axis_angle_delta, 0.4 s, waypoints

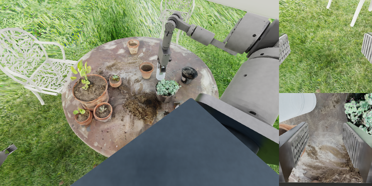R 469 -529 182, 10 -10 -99, -87 48 -14, 42. L 602 454 42, 73 2 -68, 2 -100 -1, 81. Base. Head -36 54. Camera 47 -36 817, 45 -35 -82, -59 -81 1

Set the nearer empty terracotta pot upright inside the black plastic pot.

right position: 8.8 3.6 -3.2; rotation: 0.00 -0.29 -0.96 11.7; gripper: 4.4
left position: 0.0 0.0 0.0
base: 0.0 0.0 0.0
head: 0.1 -0.1
